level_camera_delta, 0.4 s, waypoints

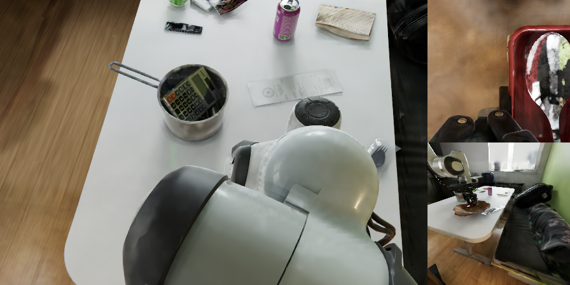R 190 893 371, 8 100 1, -95 7 30, 52. Camera 959, 0 87 49, 100 -1 0

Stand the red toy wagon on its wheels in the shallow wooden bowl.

R499499498499500500460
